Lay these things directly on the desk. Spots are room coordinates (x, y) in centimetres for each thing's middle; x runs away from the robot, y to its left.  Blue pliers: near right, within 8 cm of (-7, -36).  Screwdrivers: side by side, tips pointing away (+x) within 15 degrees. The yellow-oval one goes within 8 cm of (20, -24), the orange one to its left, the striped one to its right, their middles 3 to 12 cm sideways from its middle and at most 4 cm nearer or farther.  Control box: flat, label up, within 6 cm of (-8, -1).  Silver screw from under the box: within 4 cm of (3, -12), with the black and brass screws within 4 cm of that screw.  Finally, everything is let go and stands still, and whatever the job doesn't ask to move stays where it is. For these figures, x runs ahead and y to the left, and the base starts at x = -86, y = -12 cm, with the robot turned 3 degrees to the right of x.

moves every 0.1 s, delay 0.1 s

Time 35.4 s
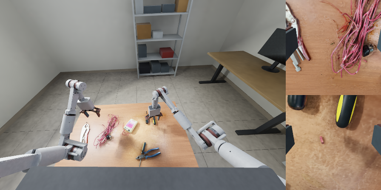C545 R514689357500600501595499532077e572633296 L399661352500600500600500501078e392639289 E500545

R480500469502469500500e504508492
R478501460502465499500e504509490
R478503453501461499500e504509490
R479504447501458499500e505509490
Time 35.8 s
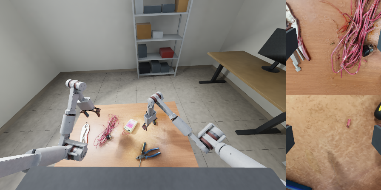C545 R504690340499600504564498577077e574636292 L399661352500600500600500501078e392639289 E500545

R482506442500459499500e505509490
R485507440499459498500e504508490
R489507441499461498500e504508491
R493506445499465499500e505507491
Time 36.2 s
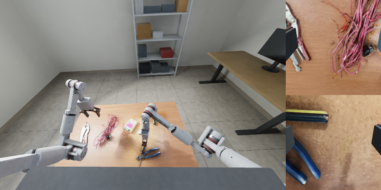C545 R497692315500600502505498600077e576640289 L399661352500600500600500501078e392639289 E500545

R497505453498471499500e504506492
R499504465498479499500e503504495
R500502480499488500500e503503497
R500501492500496500500e502501498
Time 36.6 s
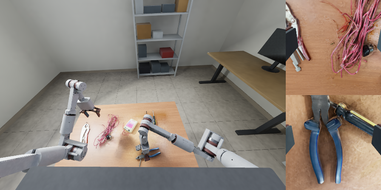C545 R496694299500600500472500596077e577641286 L399661352500600500600500501078e392639289 E500545

R500501498
hold
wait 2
R507511501e509506493
R522532502500499500500e525516478
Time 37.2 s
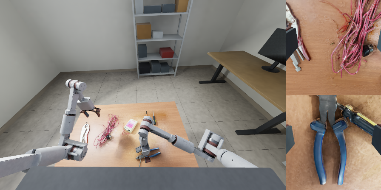C545 R497695299500600500471500596077e579643284 L399661352500600500600500501078e392639289 E500545

R527536500500498500500e528517475
R516519498e516509486
R505504499
R500500500
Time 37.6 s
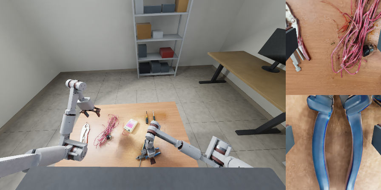C545 R504705299501600500470500595077e585647278 L399661352500600500600500501078e392639289 E500545

hold
hold
R500500500500500500460
R500500500500500500460
R500501500500500500460
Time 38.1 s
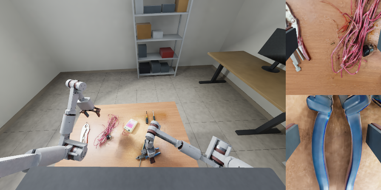C545 R504705299500600501470500595050e585647278 L399661352500600500600500501078e392639289 E500545

R500501500500500500460
R500500500500500500460
R500500500500500500460
hold
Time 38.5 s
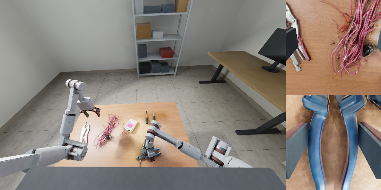C545 R504705299500600500470500595050e585647279 L399661352500600500600500501078e392639289 E500545

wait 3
R501487500
R502475501
R513469507500492500490
R525466511500483500490e515494513
R516481509500490500490e509498504
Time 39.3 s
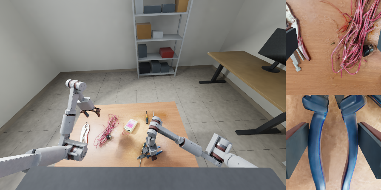C545 R510693301501600500457501590050e586645282 L399661352500600500600500501078e392639289 E500545

R503496503
hold
hold
hold
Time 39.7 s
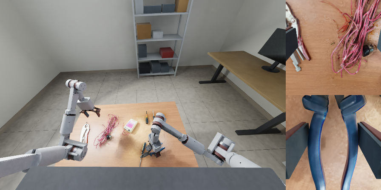C545 R511691302501600500456501590050e591644284 L399661352500600500600500501078e392639289 E500545

R508502504500498500490e510500501
R529508515500493500490e532498504
R554512526500489500490e557493507
R572511531500487500490e572488506
R575507530501486499490e573483503
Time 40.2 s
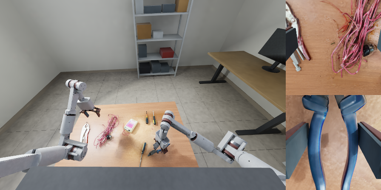C545 R530695310500600499441501581050e607642285 L399661352500600500600500501078e392639289 E500545

R565503524501489499490e562482500
R543500515501494500490e540487498
R518500506e515495498
R504500501
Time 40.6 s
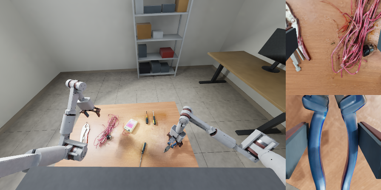C545 R549696317501600500433500574050e626637284 L399661352500600500600500501078e392639289 E500545

hold
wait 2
R500510500e498504495
R499528501e496512484
R500531499e495513482
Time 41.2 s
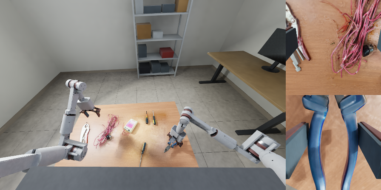C545 R549701318500600501432499574050e627638282 L399661352500600500600500501078e392639289 E500545

R501516496e497507490
R500503498
hold
hold
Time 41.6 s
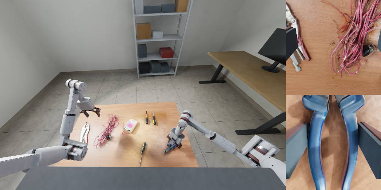C545 R549705317500600500433500574050e626640279 L399661352500600500600500501078e392639289 E500545

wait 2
R500500500500500500514
R500500500500500500511
R500501500499500500510
hold
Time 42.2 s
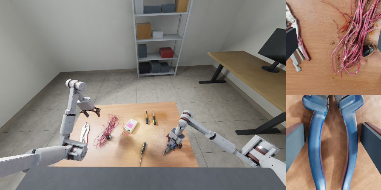C545 R549705317500600500433500574059e626640279 L399661352500600500600500501078e392639289 E500545

hold
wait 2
R500488500
R500475500
R487469498501491500500
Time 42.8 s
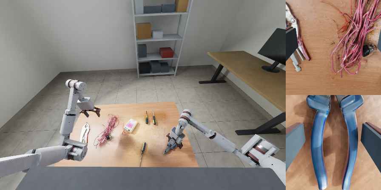C545 R549700317501600499433501574059e624640281 L399661352500600500600500501078e392639289 E500545

R474466496501483500500
R482480499500490500500
R495495502
hold
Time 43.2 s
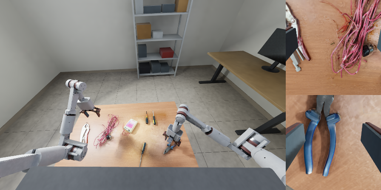C545 R542691316500600500422500563059e619638287 L399661352500600500600500501078e392639289 E500545

hold
hold
R488502499500497501500e491502502
R459506497499491501500e465505507
R427509492499483501500e435506512
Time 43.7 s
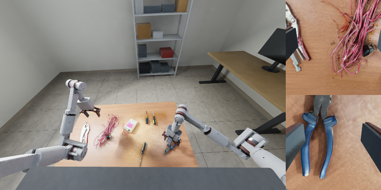C545 R535693315500600499419501558059e610638288 L400661352500600500600500501078e392639289 E500545

R406507484499477501500e417503510
R405503478500476500500e413498505
R417499476501480500500e424495500
R448497482501487500500e452495498
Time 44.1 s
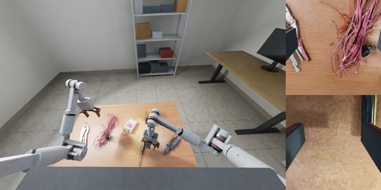C545 R497695308500600499404500529059e583639291 L399661352500600500600500501078e392639289 E500545

R479497492501495500500e480497499
R496499499
hold
hold
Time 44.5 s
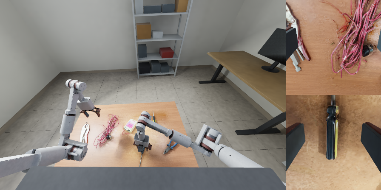C545 R492694306500600500403500524059e574639290 L399661352500600500600500501078e392639289 E500545

hold
R500510502e501504495
R502528506500503500500e502511484
R504531505499504500500e503512482
R503516500e502506491
R501503499
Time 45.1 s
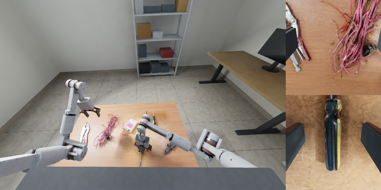C545 R493704308501600500404501528059e575641286 L399661352500600500600500501078e392639289 E500545

hold
hold
hold
R500500500500500500460
R500500500500500500460
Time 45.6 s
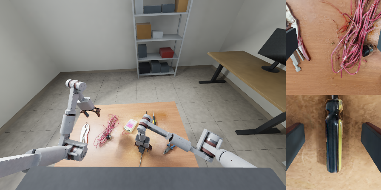C545 R493704308501600500404501528049e575641286 L399661352500600500600500501078e392639289 E500545

R500500500500500500460
R500500500500500500471
R500500500500500500484
R500500500500500500484
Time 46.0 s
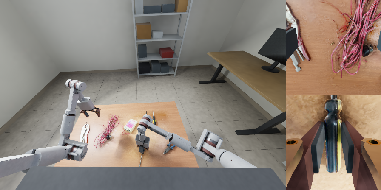C545 R493704308501600500404501528017e575641286 L399661352500600500600500501078e392639289 E500545

R500500500500500500484
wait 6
R500491500
R500482500
R503477507500508500490
R507475513500517500490e494501496
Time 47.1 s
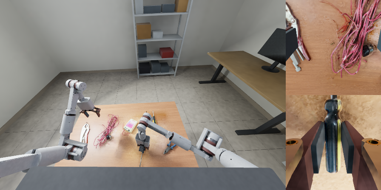C545 R494697309501600499406501533017e574640287 L399661352500600500600500501078e392639289 E500545

R511474518501519500490e497500498
R513472520500519501490
R507484513500510501490
R501497504
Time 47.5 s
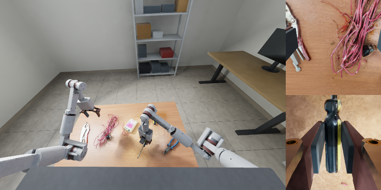C545 R499687316500600500416500555017e573640288 L399661352500600500600500501078e392639289 E500545

hold
hold
R500500501e499500500
R501500504500504500490e500499501
R502500508500509500490e500499502
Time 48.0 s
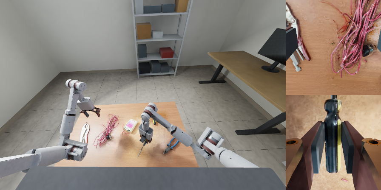C545 R498687316500600500417500556017e574639288 L399661352500600500600500501078e392639289 E500545

R503501513500513500490e500499501
R505501517501517500490e501499502
R507500520501520500490e502498503
R508500523500523501490e502498503
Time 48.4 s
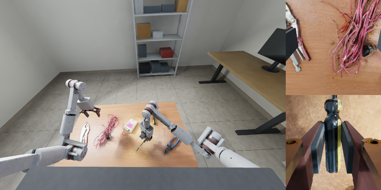C545 R500687323500600501434499576017e574639289 L399661352500600500600500501078e392639289 E500545

R509501525500526501490e502498503
R511502527500528500490e501498504
R512501528501530500490e502497504
R514501529501532501490e503498504
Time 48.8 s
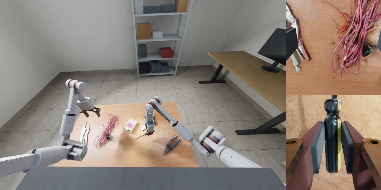C545 R505688335500600502473498596017e574638291 L399661352500600500600500501078e392639289 E500545

R516502529500533501490e503497504
R517503529499533501490e502497505
R518503528500533501490e502497505
R519503527500534500490e502497505
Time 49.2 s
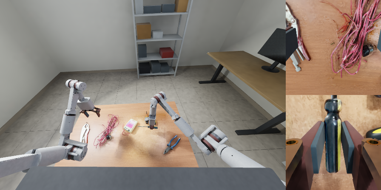C545 R512689347499600502525498597017e575636293 L399661352500600500600500501078e392639289 E500545

R520503526499534500490e502496505
R520503525499533501490e502497505
R520504523500532501490e503497504
R520505521500531500490e503497504
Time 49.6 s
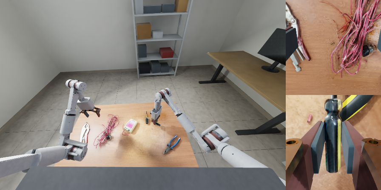C545 R521691358499600502571499571017e576635295 L399661352500600500600500501078e392639289 E500545

R520504519499529500490e502497504
R518504517499527500490e502497504
R517504515499525500490e502497504
R516504513499523500490e502498503
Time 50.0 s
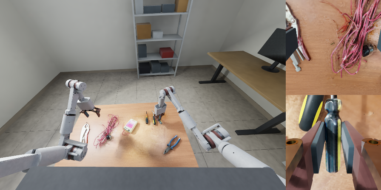C545 R529692366500600501594499535017e577634296 L399661352500600500600500501078e392639289 E500545

R514503511500520500490e502498502
R511503508500516500490e502499502
R509503506499513500490e501499502
R507502505499509500490e501499502
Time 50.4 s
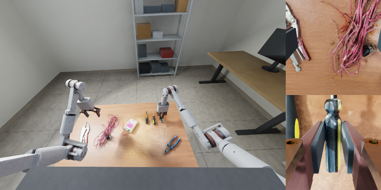C545 R534694369501600500600499509017e578633297 L399661352500600500600500501078e392639289 E500545

R504501503500505500490e501500500
Re500501499
hold
hold
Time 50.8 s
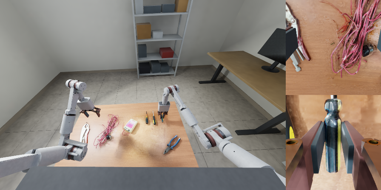C545 R535694370501600500600499504017e578633297 L399661352500600500600500501078e392639289 E500545

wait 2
R500510501e502501499
R500528500e506503498
R501531498e507504497
R502515499e503502498
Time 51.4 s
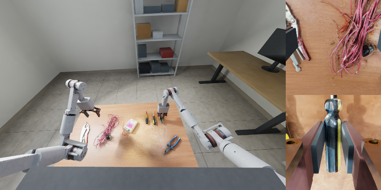C545 R535703370500600500600500504017e579633297 L399661352500600500600500501078e392639289 E500545

R501503500
hold
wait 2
R500500500500500500530
R500500500500500500530
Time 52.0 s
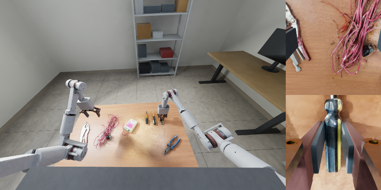C545 R535704370501600500600499504021e580634297 L399661352500600500600500501078e392639289 E500545

R500500500500500500525
R500500500500500500507
hold
hold
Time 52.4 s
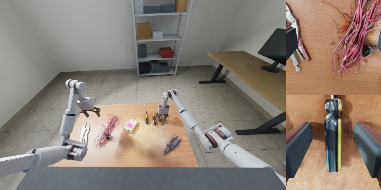C545 R535704370501600500600499504045e580634297 L399661352500600500600500501078e392639289 E500545

hold
R501489500
R500478500
R507472501
R515470500
R523468499
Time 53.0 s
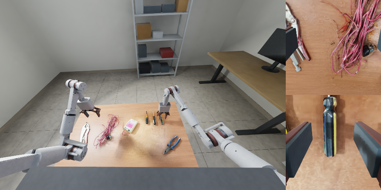C545 R538692370501600500600499504045e583633298 L399661352500600500600500501078e392639289 E500545

R528467499
R533466500
R536465499
R522480500
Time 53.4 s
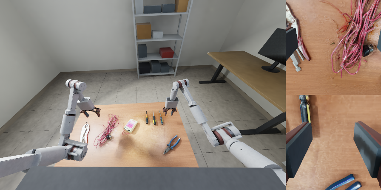C545 R552678369501600500600499504045e590632300 L399661352500600500600500501078e392639289 E500545

R506496502
hold
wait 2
L514507505499504500500e506501501
L552525515498513499500e523501504
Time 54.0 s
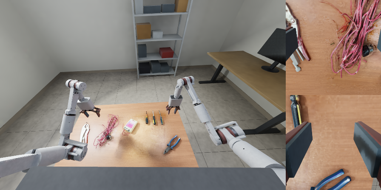C545 R554676369501600501600499504045e592631301 L401662353500600500600500499078e396639289 E500545

L596543520498523499500e542502505
L624551515498529499500e554499506
L630548505499530500500e556496506
L612536497502526501500e549494504
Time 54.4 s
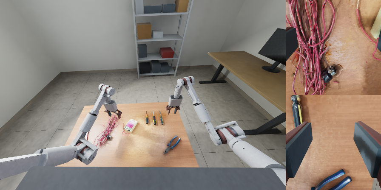C545 R554676369501600501600499504045e593631301 L449681360501600498592498461078e411639292 E500545

L571521494502517501500e532495501
L528507496500507500500e513497501
L505501499
hold
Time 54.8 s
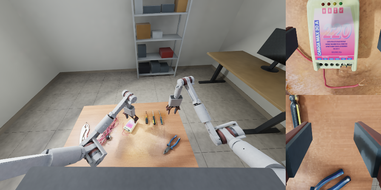C545 R554676369501600501600499504045e592631301 L468687358501600499584499446078e421638291 E500545

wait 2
L496509497500499500500e496505494
L490526489500496500500e488513484
L488529486500495500500e486515481
L493515492e493507490
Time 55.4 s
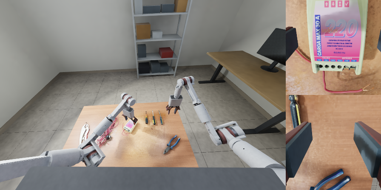C545 R554676369501600501600499504045e592631301 L465695355501600499587499451078e419640289 E500545

L498504497
hold
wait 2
L500503500
L501505500
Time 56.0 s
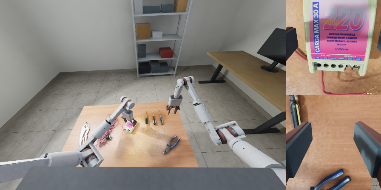C545 R554676369501600501600499504045e592631301 L464696355501600500587499451078e417642286 E500545

L501504500
L500503500e490497506
L500504500e488497507
L499504501
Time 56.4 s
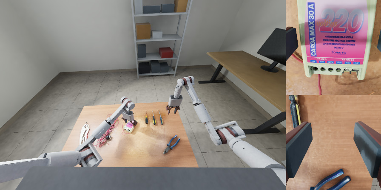C545 R554676369501600501600499504045e592631301 L464698355501600500587499451078e415642287 E500545

L499504500
L500504500
L500504500
L500503500e492497506
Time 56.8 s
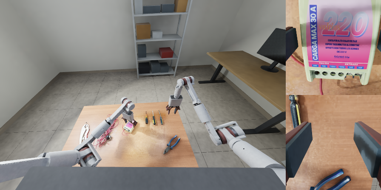C545 R554676369501600501600499504045e592631301 L465699355501600500587499451078e414641288 E500545

L500503500e490497506
L498502501
L499502500
L500502500
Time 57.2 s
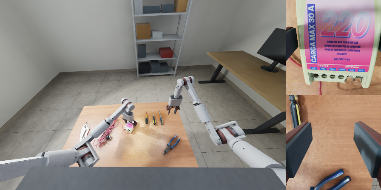C545 R554676369501600501600499504045e592631301 L464701355501600500587499451078e412641289 E500545

L500503500
L500502500
L500502499e494497505
L500503500e493497505
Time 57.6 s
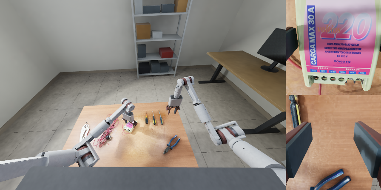C545 R554676369501600501600499504045e592631301 L465702354501600499587499451078e411641289 E500545

L498502501
L499502500
L500502500
L500502500
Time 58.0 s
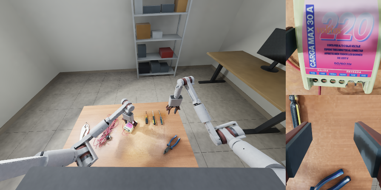C545 R554676369501600501600499504045e592631301 L464702355501600500587499451078e410641290 E500545

hold
hold
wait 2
L500500500500500501460
L500500500500500501460
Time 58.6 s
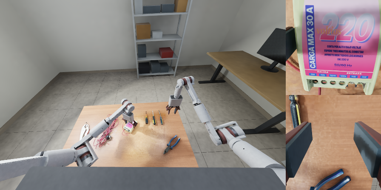C545 R554676369501600501600499504045e592631301 L464703355500600500587500451073e410641290 E500545

L501500500500500500460
L500500500500500500460
L500500500500500500460
hold
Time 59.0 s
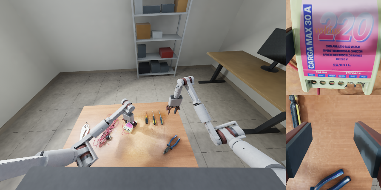C545 R554676369501600501600499504045e592631301 L464703355500600500587500451073e410640290 E500545

hold
L500489500
L500478500
L500471492
L500469482501499500490
L501483489
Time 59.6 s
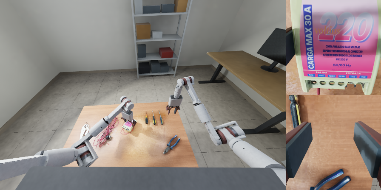C545 R554676369501600501600499504045e592631301 L464691351500600500588500452073e410640290 E500545

L502497497
hold
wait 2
L499503492e498503495
L497508470500500501490e490512482
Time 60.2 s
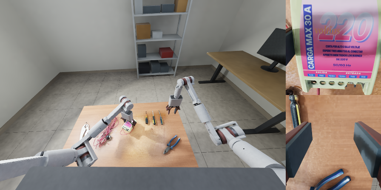C545 R554676369501600501600499504045e592631301 L464690349500600501588500452073e408642287 E500545

L496513444501500502490e482521466
L496515424e476524454
L498511416499501499490e475522451
L498506424498501498490e479517456
